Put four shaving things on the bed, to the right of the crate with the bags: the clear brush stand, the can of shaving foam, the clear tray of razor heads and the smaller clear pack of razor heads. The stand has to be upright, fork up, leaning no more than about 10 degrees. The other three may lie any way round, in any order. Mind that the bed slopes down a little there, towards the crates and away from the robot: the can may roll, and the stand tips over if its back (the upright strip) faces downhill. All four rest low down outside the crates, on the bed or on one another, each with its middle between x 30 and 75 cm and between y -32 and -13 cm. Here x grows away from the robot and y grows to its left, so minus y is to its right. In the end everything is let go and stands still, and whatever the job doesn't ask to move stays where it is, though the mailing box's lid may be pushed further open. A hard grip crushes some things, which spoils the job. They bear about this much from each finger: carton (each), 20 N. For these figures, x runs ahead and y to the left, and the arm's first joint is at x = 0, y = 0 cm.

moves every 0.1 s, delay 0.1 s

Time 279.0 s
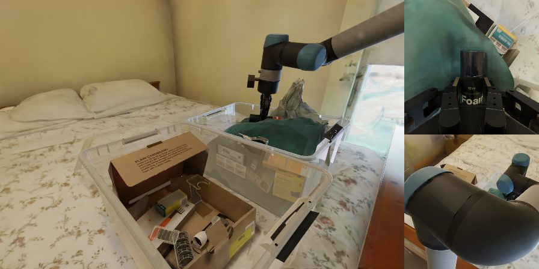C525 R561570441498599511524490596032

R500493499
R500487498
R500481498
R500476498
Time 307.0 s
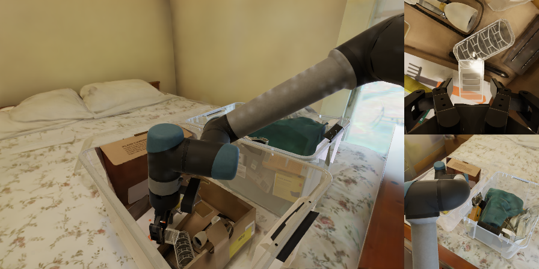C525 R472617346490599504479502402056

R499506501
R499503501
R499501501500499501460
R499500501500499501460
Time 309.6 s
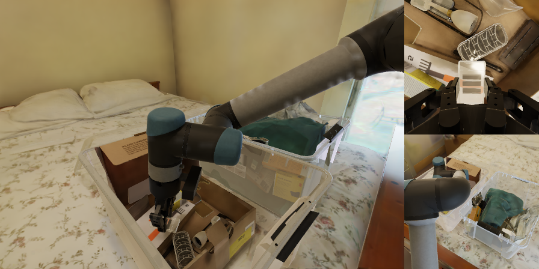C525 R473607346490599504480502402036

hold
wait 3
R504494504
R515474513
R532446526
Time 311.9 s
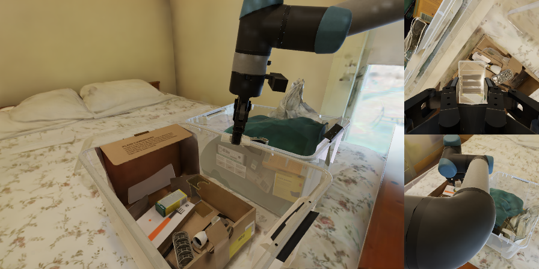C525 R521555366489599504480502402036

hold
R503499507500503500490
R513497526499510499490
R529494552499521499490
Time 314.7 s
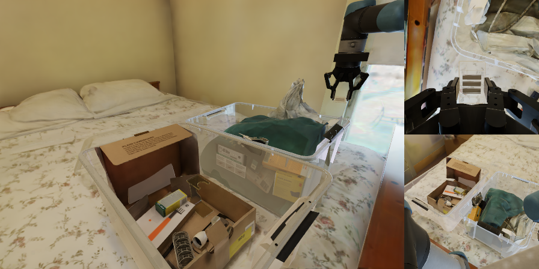C525 R633548435506600500416505554036

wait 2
R500504505
R503516516
R508534533
R514556550
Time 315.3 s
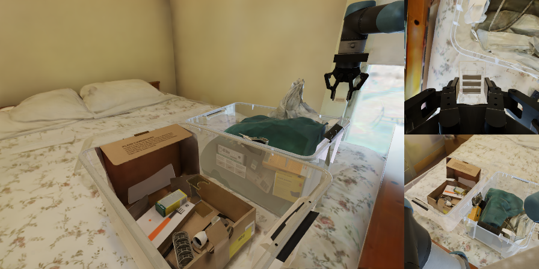C525 R633550437506600500417505555036

R522578564
R529598571
R525581556
R530593554
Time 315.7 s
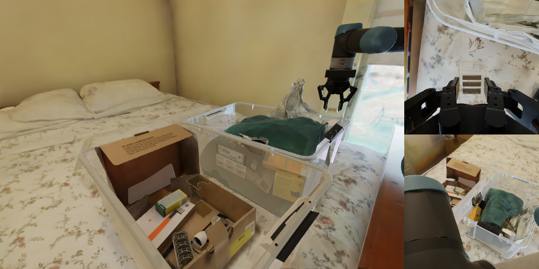C525 R638569453506600500417505555036

R534601549
R539613546
R531591534
R532591526
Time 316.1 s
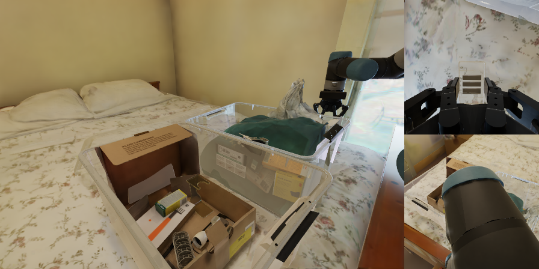C525 R645589463506600500417505555036

R530585519
R528579513
R523564509
R515544505
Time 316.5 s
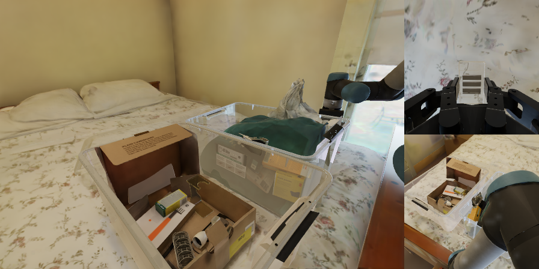C525 R653610468506600500417505555036

R509527502
R504514501
R502507500
R501504500
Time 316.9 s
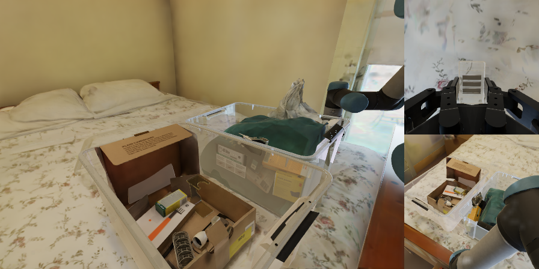C525 R656618469506600500417505555036

R500503500
R500502500
hold
hold
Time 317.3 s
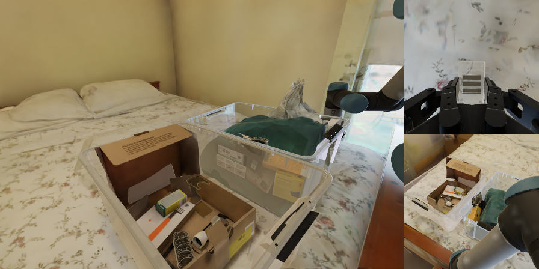C525 R656618469506600500416505555036

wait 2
R500505500
R500509500
R500510500
R501511500
R501510500
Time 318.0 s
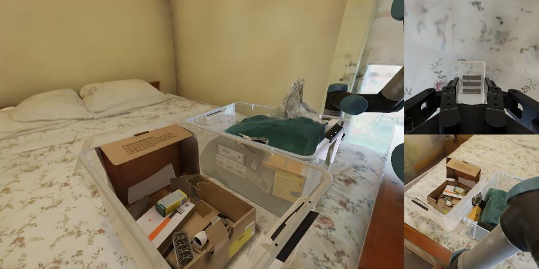C525 R656620469506600500416505555036

R501509500
R501507500
R500505500500500500519
R500503500500500500519
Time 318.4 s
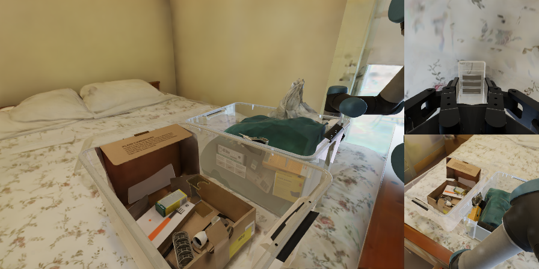C525 R656622469506600500416505555036

R500501500500500500519
R500500500500500500519
R500494500500500500513
R499488500
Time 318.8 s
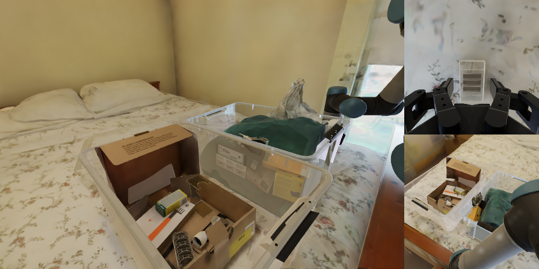C525 R656623469506600500416505554055

R499482500
R499477501
R498474501
R498474502
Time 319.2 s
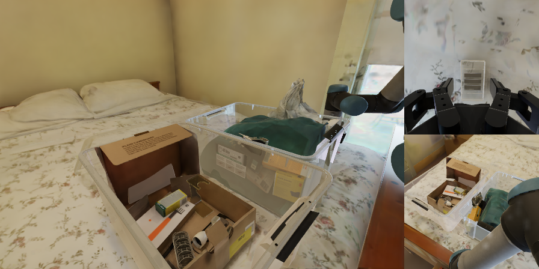C525 R656619469506600500416505554055

R498480502
R499485502
R499490502
R499493502
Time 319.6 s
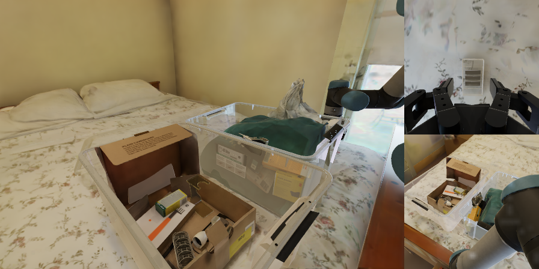C525 R656615469506600500416505554055

R499495503
R499496503
R499497503
R500497502
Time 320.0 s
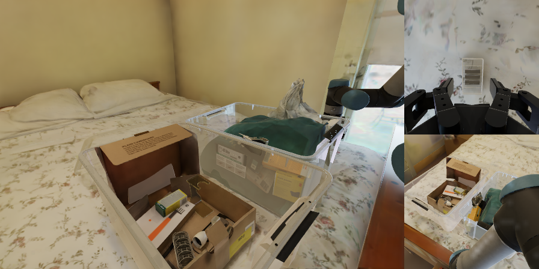C525 R655615469506600500416505554055

hold
hold
hold
hold
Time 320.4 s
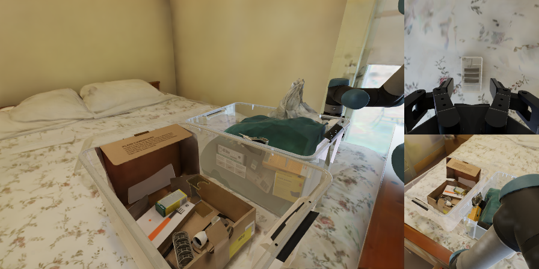C525 R655614469506600500416505555055

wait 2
R497496499
R490483497
R479462493
R466438486
R455415477
R447396465
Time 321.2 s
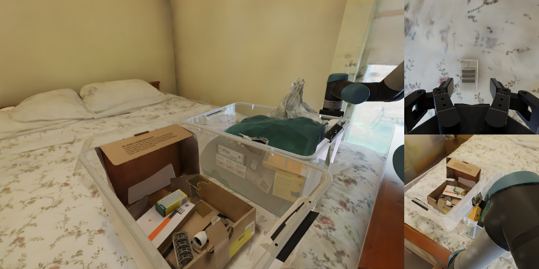C525 R650604467506600500416505555055

R457415469
R455409458
R456406448
R455402437
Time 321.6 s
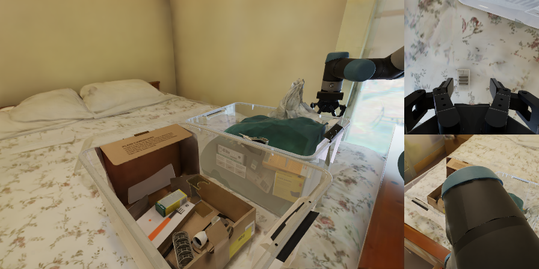C525 R638581459506600500416505555055

R459404431
R466416433
R475436445
R485458462
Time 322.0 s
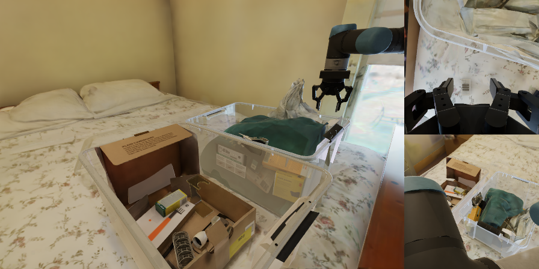C525 R629559443506600500416505555055

R491476478
R496488489
R498494495
R499497498
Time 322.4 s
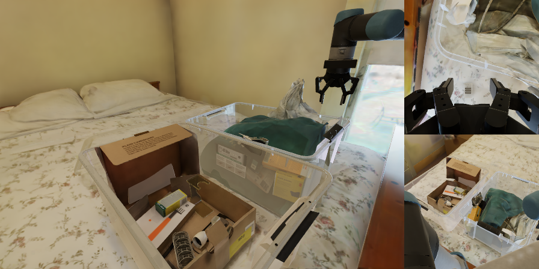C525 R627553438506600500416505555055

hold
hold
hold
hold
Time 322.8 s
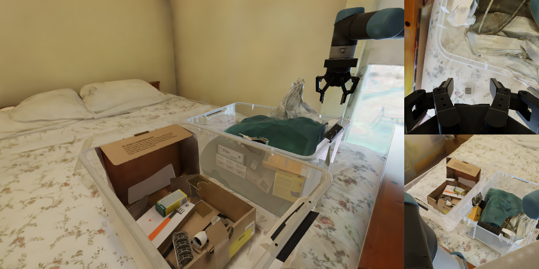C525 R626553438506600500416505555055

R495500500
R482500499500496500500
R461500496500491500500
R435500490501485500500
R409500481501479501500
R385500469501473502500
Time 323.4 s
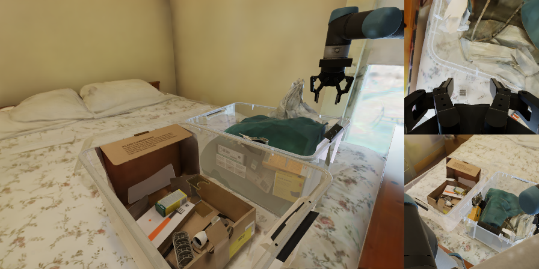C525 R616552436506600501412505547055

R365502453501469502500
R391502459501475502500
R383504443501473502500
R377505426501471502500
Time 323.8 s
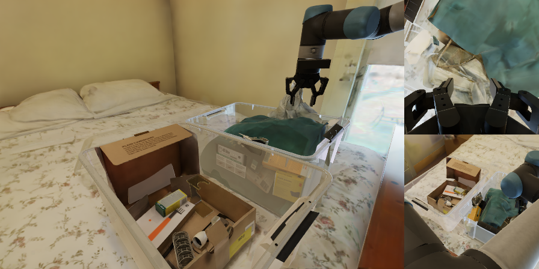C525 R587552427504600503403503526055

R402505437500477502500
R394506419500474502500
R393508402500472502500
R416507419500478502500
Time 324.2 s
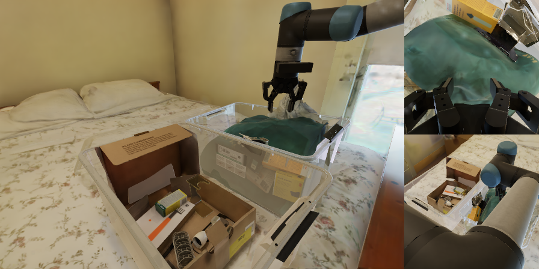C525 R564553412502600504400501507055

R415509405500476502500
R421509398500477502500
R440508418500482501500
R445508416499482501500
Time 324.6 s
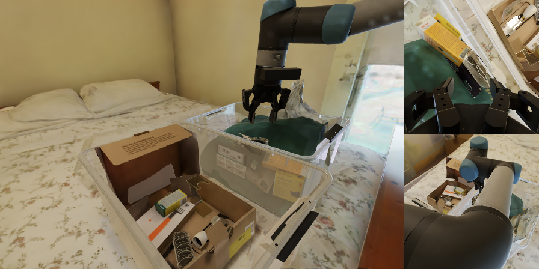C525 R541555386499600505401499484055

R455508423499484501500
R465507436499487501500
R476506455500491500500
R485505473500495500500
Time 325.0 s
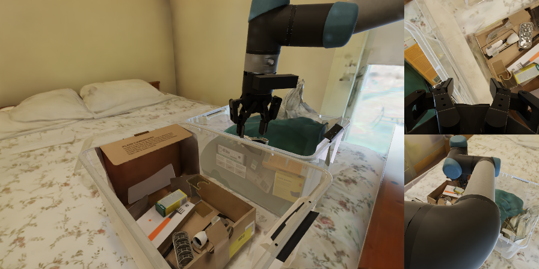C525 R531556371498600504404499473055

R492504486
R496503494
R498503497
R499502499
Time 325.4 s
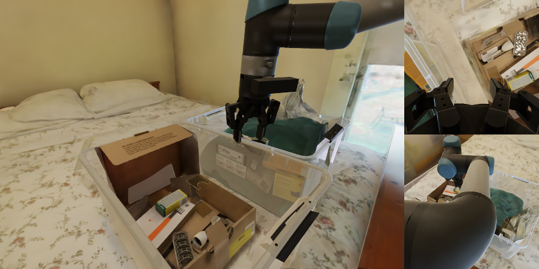C525 R529556366497600504405499470055

R499502500
hold
hold
R493505498
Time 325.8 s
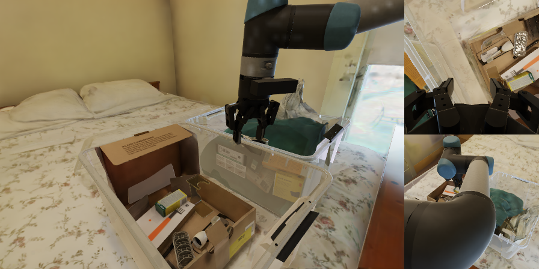C525 R529557365498600504405499470055

R475517491
R449536479
R423560464
R403584447
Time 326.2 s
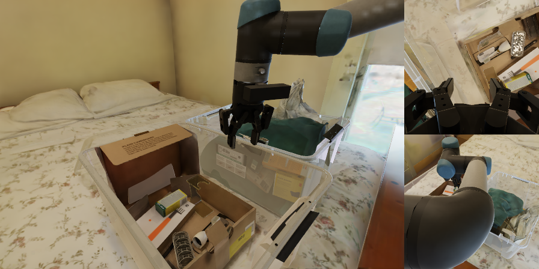C525 R523561363498600504405499470055

R421572454
R419585442
R425592436
R443574448
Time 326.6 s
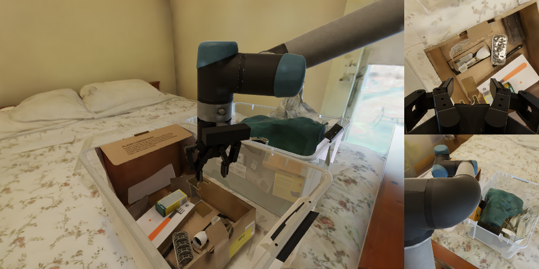C525 R500582350498600504405499470055

R449574447
R463560457
R475543469
R485527480
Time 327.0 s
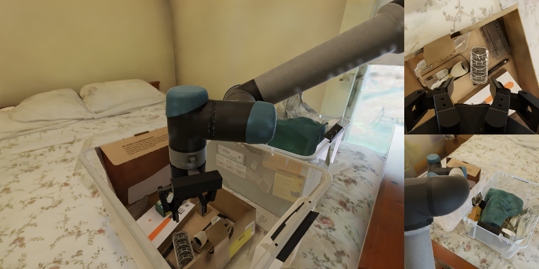C525 R488599338498600504405499470055

R492514489
R496507495
R499502498
hold
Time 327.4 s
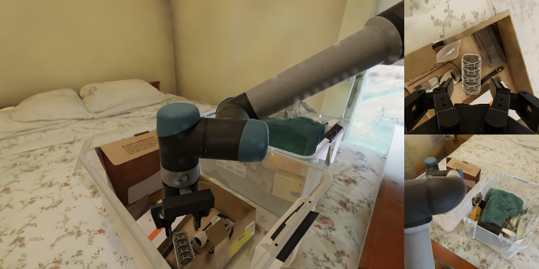C525 R486603335498600504405499470055

R501498502
R501497502
R501497502
R501497502
R501497502
R501498501
hold
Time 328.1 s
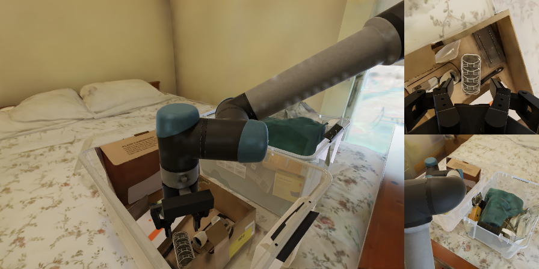C525 R486602335498600504405499470055

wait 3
R500506500498500501500
R500512501496501501500
R500518501495501502500
R500522501493501502500
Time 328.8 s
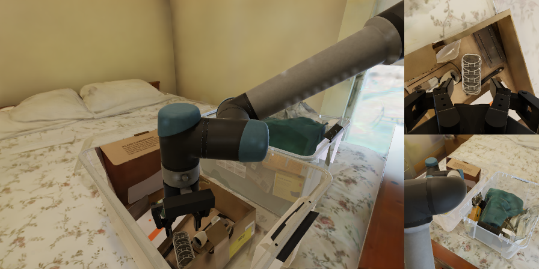C525 R486603335497600502404498471055

R500526501493501502500
R500528501492501502500
R500525501494501502500
R499525500495501501500
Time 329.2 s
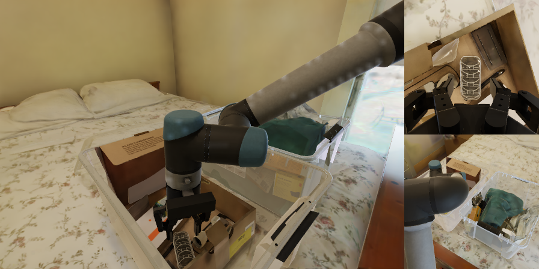C525 R486608336495600496404494472055

R499526499497501500500
R499527499
R499528499
R499529499
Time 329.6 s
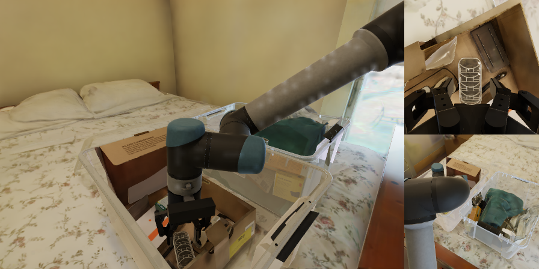C525 R486613336494600494404493472055

R499529499
R500526499
R500523498
R500521498
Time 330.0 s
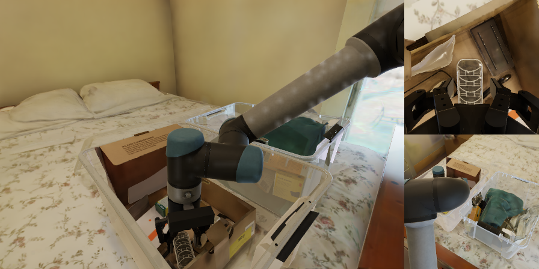C525 R485619336494600494404493472055

R500517498
R500514498
R500511498
R501508498
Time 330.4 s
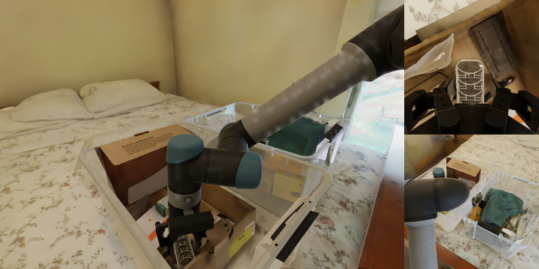C525 R485621336494600494404493473055

R501506498499500500460
R501505498499500500460
R500504498499500500460
R500503499
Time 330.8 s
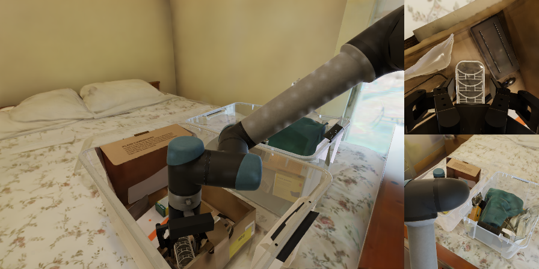C525 R485622335494600494404493473042

R501501500500500500460
R501500500500500500460
R501500500500500500460
hold
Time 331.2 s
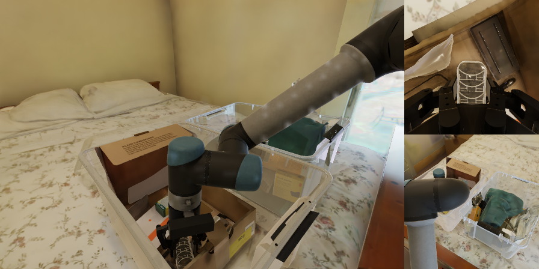C525 R486622335494600493404492473042

R502493500
R502487501
R502482501
R502477502
R501473502
R501472503
R501471503
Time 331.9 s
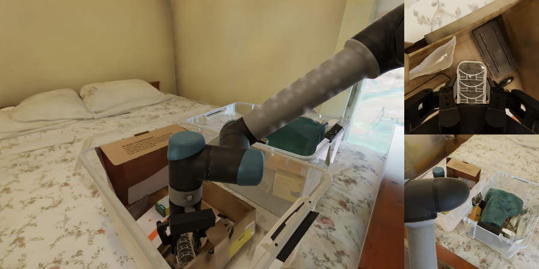C525 R486618335494600493404493473042

R500472503
R500477503
R499482502
R498487502
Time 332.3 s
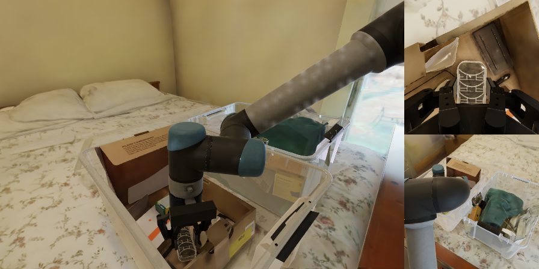C525 R487614336495600493404493473042

R498490502
R498491502
R498492502
R498493502
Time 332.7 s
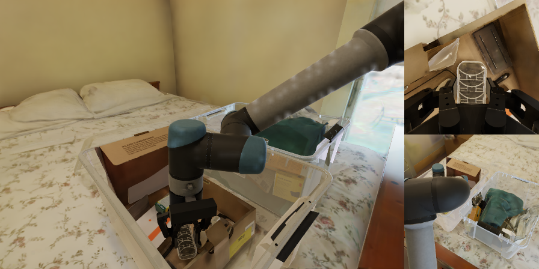C525 R487612336495600493404493473042

R498495501
R499497501
hold
hold
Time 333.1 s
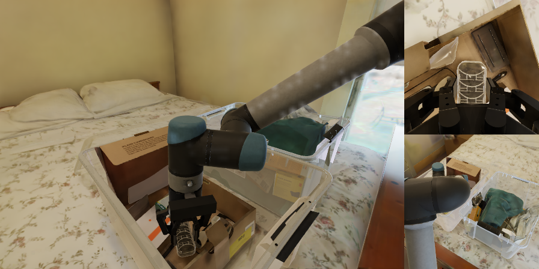C525 R486611336494600493404492473042

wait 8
R503492505
R513467519
R528433537
R548397555
